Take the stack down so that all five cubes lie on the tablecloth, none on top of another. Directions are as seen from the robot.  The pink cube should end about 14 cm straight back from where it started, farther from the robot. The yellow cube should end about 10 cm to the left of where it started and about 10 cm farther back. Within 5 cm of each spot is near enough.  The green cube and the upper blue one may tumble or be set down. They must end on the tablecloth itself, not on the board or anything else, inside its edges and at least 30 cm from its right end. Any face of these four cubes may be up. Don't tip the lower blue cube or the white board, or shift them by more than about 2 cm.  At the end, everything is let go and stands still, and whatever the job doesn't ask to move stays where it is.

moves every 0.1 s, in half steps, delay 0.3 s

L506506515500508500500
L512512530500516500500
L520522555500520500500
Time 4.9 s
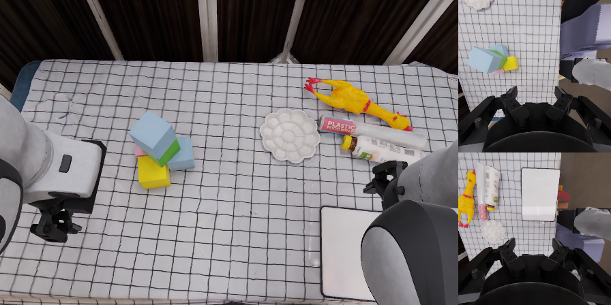C568 R563632272499600501494501400085e557548153 L440633279498600498494498400085e432547162

L525526568500520498500
L532532587500520498500
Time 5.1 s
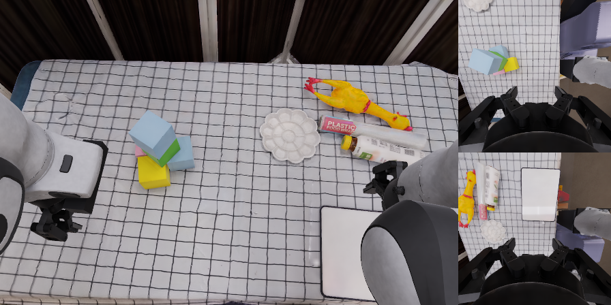C568 R563632272499600501494501400085e557548153 L441634280498600498490498401085e432547164

L537536598500520498500
L540538603500518500500
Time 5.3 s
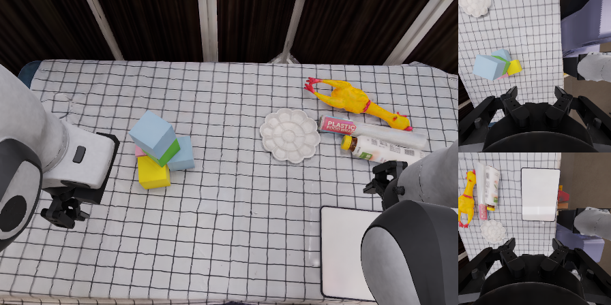C568 R563632272499600501494501400085e557548153 L444636286498600499482499402085e432544171

L539536599500518500500
L534530586500520500500
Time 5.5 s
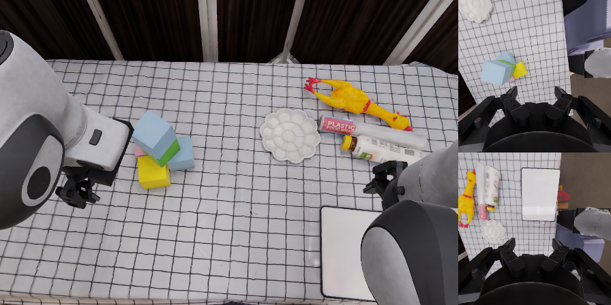C568 R563632272499600501494501400085e557548153 L447639295499600499475499403085e433541182

L528528578500520498500
L522524563500518498500
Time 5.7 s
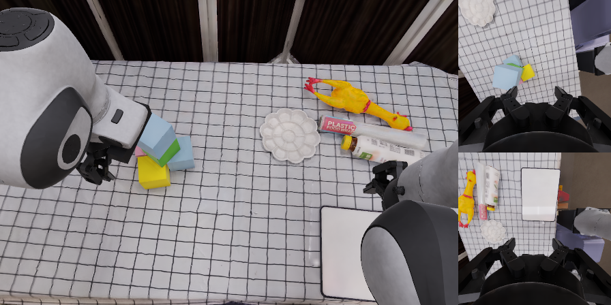C568 R563632272499600501494501400085e557548153 L452645308499600499466499406085e435540198

L519520553500518498500
L515514537500520500500
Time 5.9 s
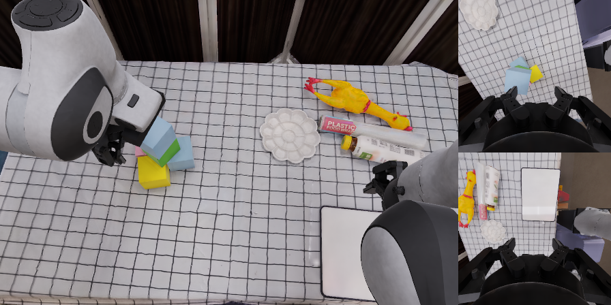C568 R563632272499600501494501400085e557548153 L455647315499600499461499408085e436540205

L511510528502520500500
L505504513500510500500
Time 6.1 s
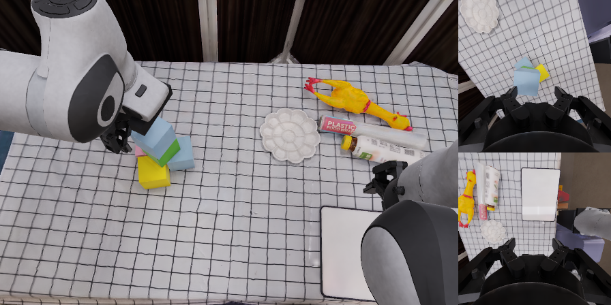C568 R563632272499600501494501400085e557548153 L457650322499600499453499412085e437541213

L501502504
hold
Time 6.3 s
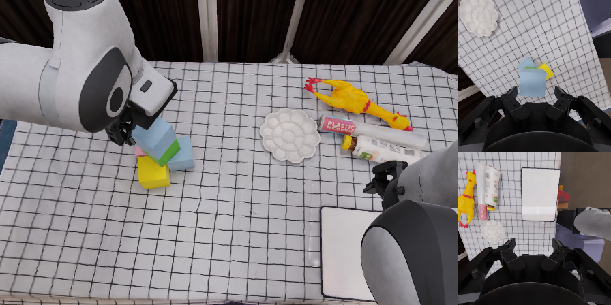C568 R563632272499600501494501400085e557548153 L458651324500600500448500415085e438542216

hold
hold
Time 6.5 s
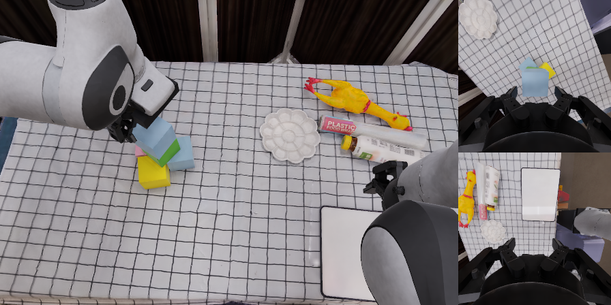C568 R563632272499600501494501400085e557548153 L459651325500600500445500416085e438542217

hold
hold
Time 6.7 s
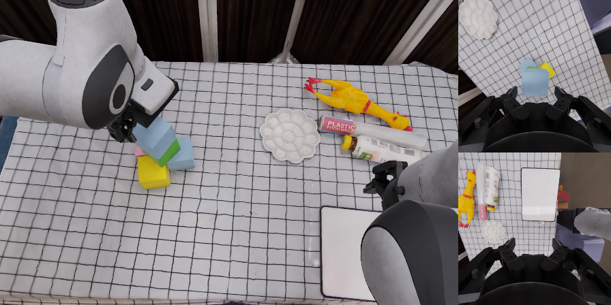C568 R563632272499600501494501400085e557548153 L459651325500600500445500416085e438542217

hold
hold
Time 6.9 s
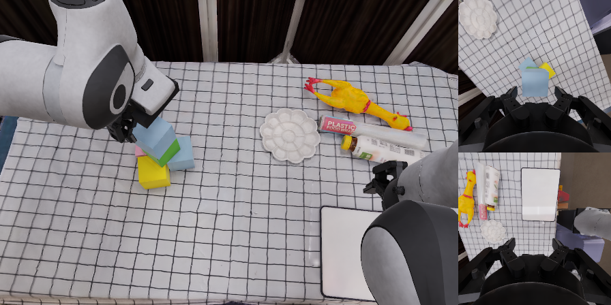C568 R563632272499600501494501400085e557548153 L459651325500600500445499416085e438542217

L500524502
L503546503500498498500
L503562505
L501558504
L500536500
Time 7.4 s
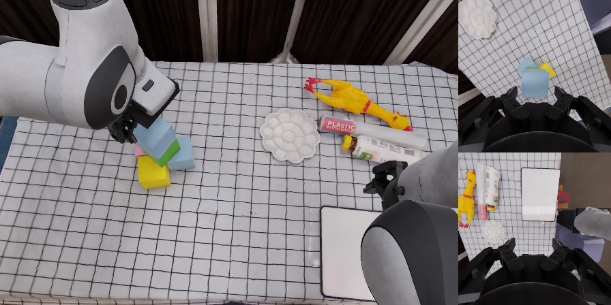C568 R563632272499600501494501400085e557548153 L459655326500600499446499416085e439543220

L500524500
L500508500502500500460
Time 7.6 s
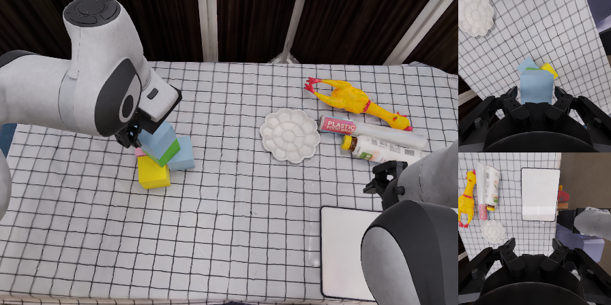C568 R563632272499600501494501400085e557548153 L459662326500600499446499416085e439544223

L500504500502500500460
L500500500502500500460
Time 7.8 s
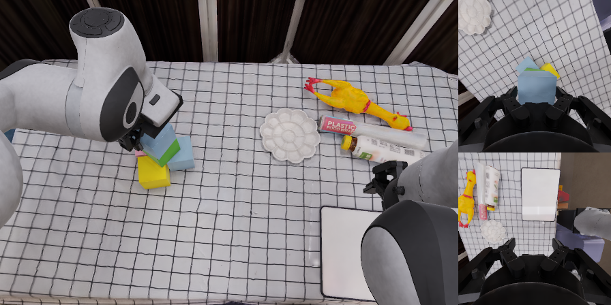C568 R563632272499600501494501400085e557548153 L459664326500600499446499416085e439545224

L500500500500500500460
L500500498500500500460
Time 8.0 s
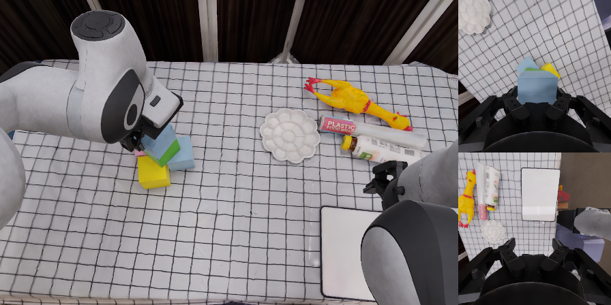C568 R563632272499600501494501400085e557548153 L459665326500600499446499416076e439545224

L500500498500500500460
L500500498500500500460
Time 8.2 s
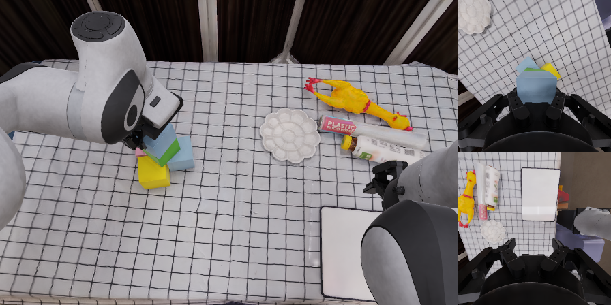C568 R563632272499600501494501400085e557548153 L459665326500600500446500416066e439545224

hold
L495482495
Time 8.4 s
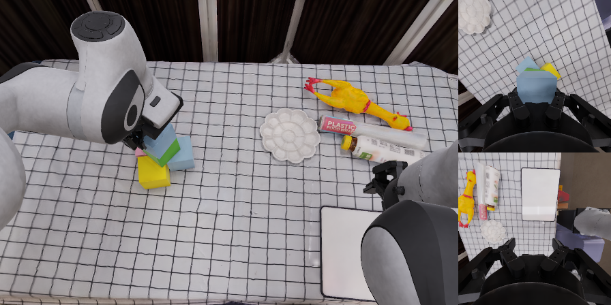C568 R563632272499600501494501400085e557548153 L459665326500600499446500416065e439545224

L490464492
L463458468
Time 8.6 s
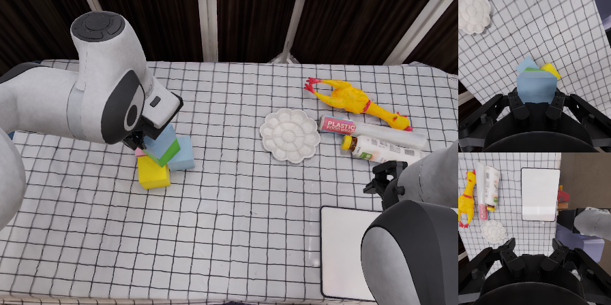C568 R563632272499600501494501400085e557548153 L459665326500600499446500416064e439545224

L440466449
L412502427
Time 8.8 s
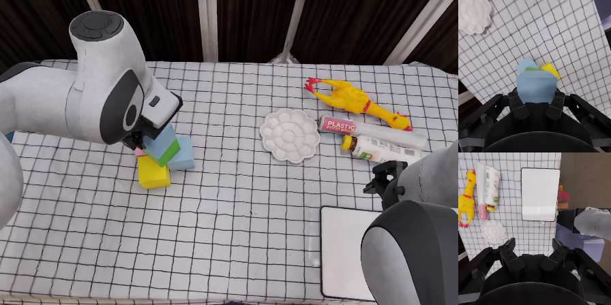C568 R563632272499600501494501400085e557548153 L459663326500600500446500416065e439544222

L404524421
L407558424
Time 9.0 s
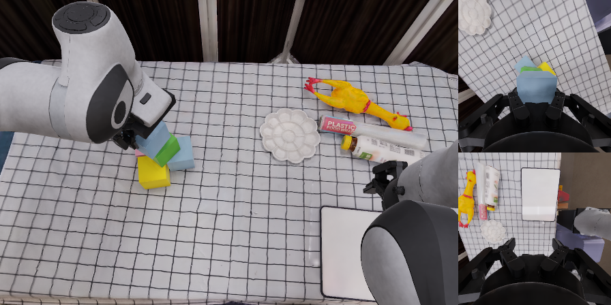C568 R563632272499600501494501400085e557548153 L454659322500600499446499416065e438542217

L413572431
L428590444
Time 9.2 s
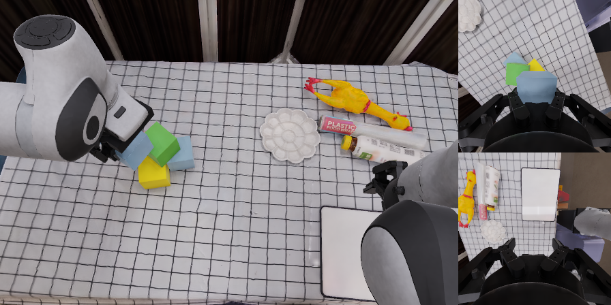C568 R563632272499600501494501400085e557548153 L442660312500600499447499415065e435541209

L438598451
L460602471
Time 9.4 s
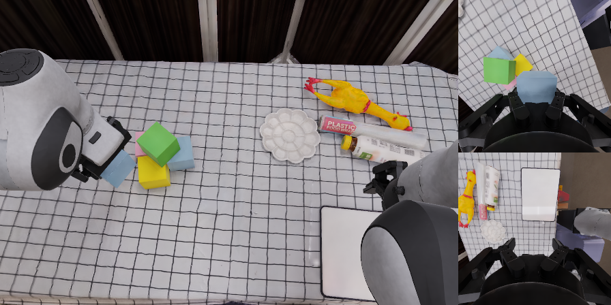C568 R563632272499600501494501400085e557548153 L433668304500600499447499415065e433540206

L471596484
L487576497
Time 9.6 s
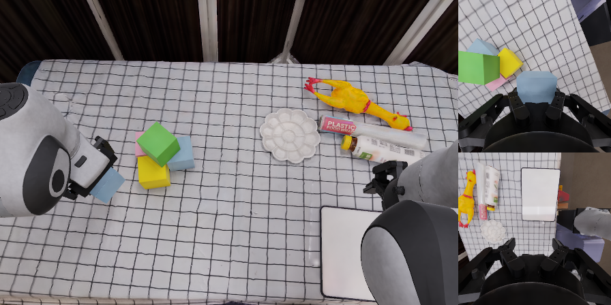C568 R563632272499600501494501400085e557548153 L426678298500600499447499415065e432541209

L494564500
L499542502
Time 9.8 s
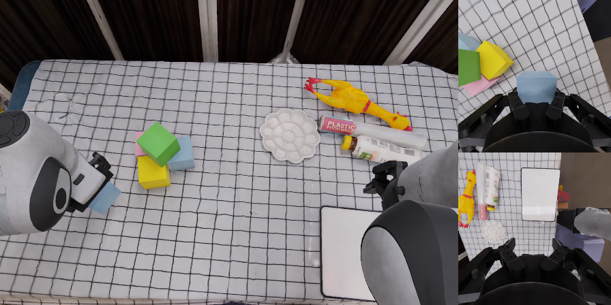C568 R563632272499600501494501400085e557548153 L423686296500600499446499416065e432542215

L500530502
L499512504502502500521
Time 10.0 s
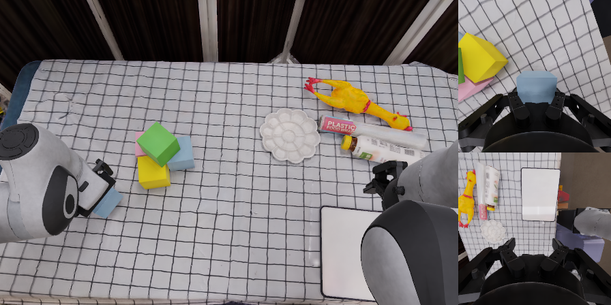C568 R563632272499600501494501400085e557548153 L422694295500600499446499416065e432544222

L499506504502502500521
L499502502500500500521
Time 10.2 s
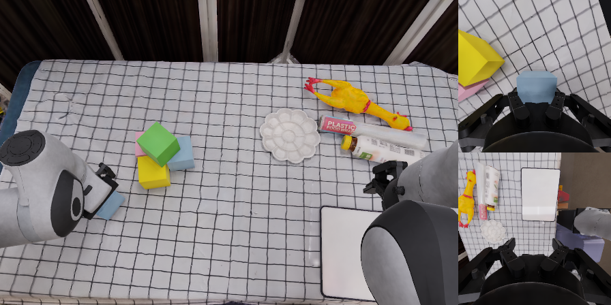C568 R563632272499600501494501400085e557548153 L422698295500600499446499416065e432545227

L500502502500500500513
hold
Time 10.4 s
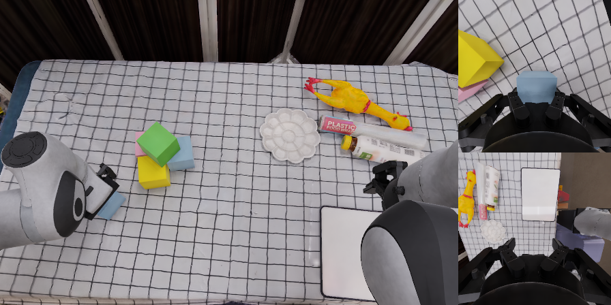C568 R563632272499600501494501400085e557548153 L422699296500600500446500416072e432546228

hold
hold
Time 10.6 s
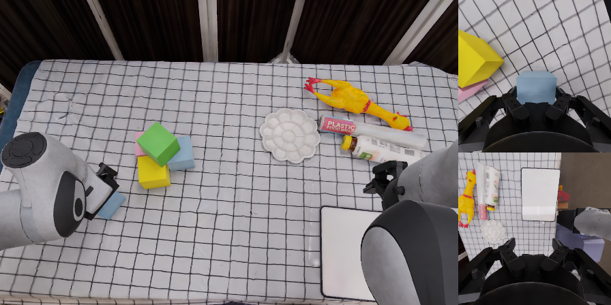C568 R563632272499600501494501400085e557548153 L422699295500600500446500416085e432546228

hold
hold
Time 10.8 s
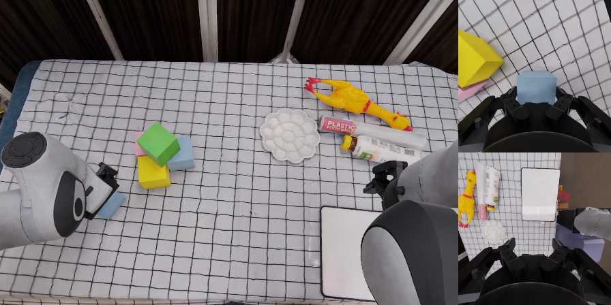C568 R563632272499600501494501400085e557548153 L422699296500600500446500416085e432546228

hold
L500482500
L500466500
L502434500
L503418497
L521402511498502500500
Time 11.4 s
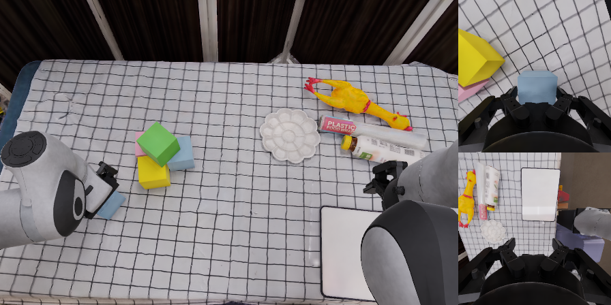C568 R563632272499600501494501400085e557548153 L422697296500600500446500416085e432545226

L537398526498506500500
L562416551498506500500
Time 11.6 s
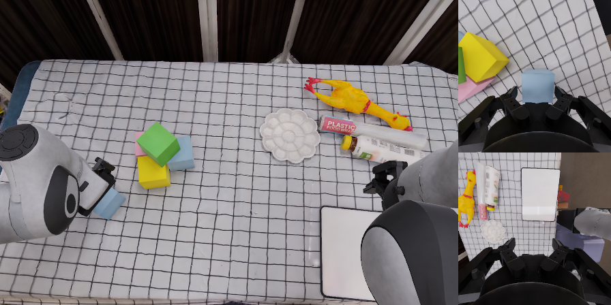C568 R563632272499600501494501400085e557548153 L422690297500600501446501416085e432543219

L575436560498504500500
L583466568498504500500
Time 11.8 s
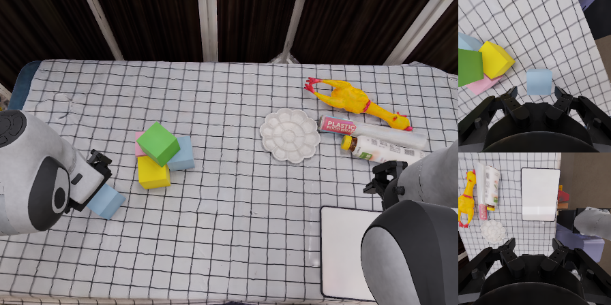C568 R563632272499600501494501400085e557548153 L425680298500600501444501417085e432541211

L586480571498506500500
L574494566
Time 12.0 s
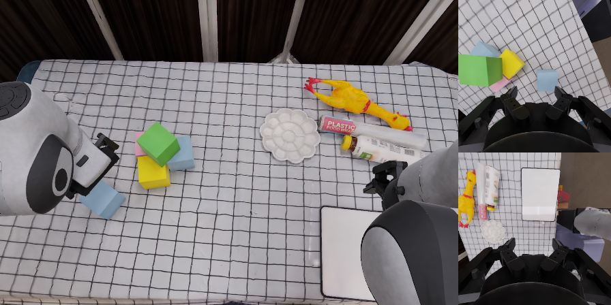C568 R563632272499600501494501400085e557548153 L432671304500600501442501418085e433540208

L566500558498504500500
L550502545498506500500
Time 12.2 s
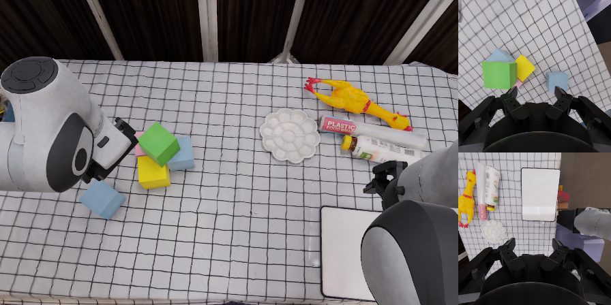C568 R563632272499600501494501400085e557548153 L441668312500600501440501420085e435541212

L544502536500504500500
L532502527500504500500
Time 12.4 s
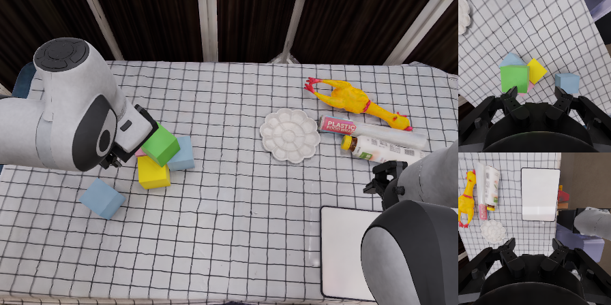C568 R563632272499600501494501400085e557548153 L449668318500600500439500421085e437543218

L521502519500506500500
L506502509
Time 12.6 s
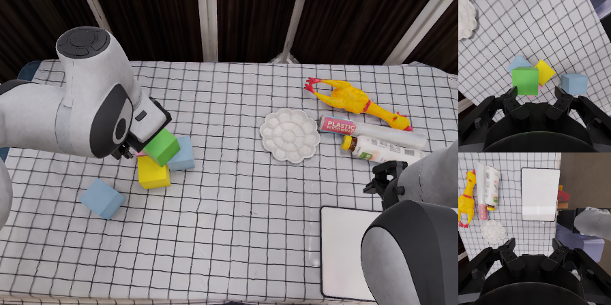C568 R563632272499600501494501400085e557548153 L455668323500600500437500422085e439544223

hold
L498498499
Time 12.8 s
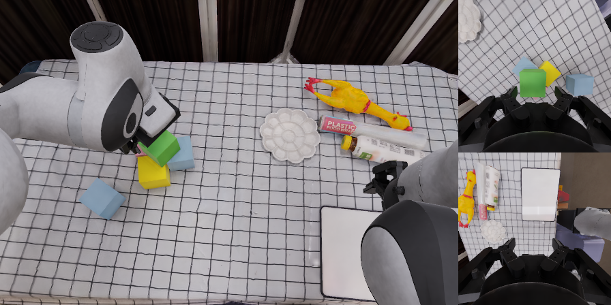C568 R563632272499600501494501400085e557548153 L458668326500600500435501424085e440545225

L498496499
L498496499
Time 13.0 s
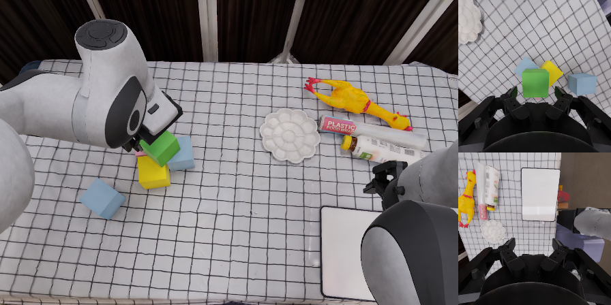C568 R563632272499600501494501400085e557548153 L459669327500600500435500424085e440545226

hold
hold
hold
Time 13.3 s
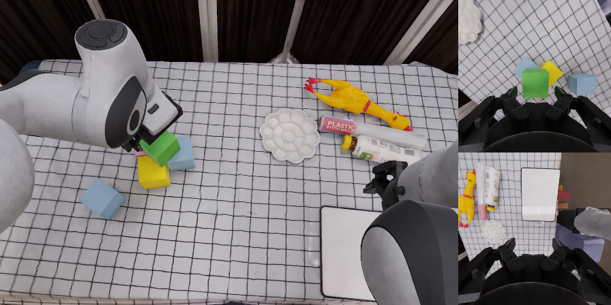C568 R563632272499600501494501400085e557548153 L459669327500600500435500424085e440545226

hold
L500522502
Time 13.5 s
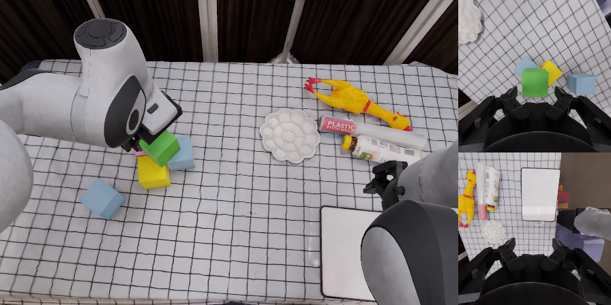C568 R563632272499600501494501400085e557548153 L459668326500600500435500424085e440545226

L501544504499498502500
L501562506
L501560506
L501536504
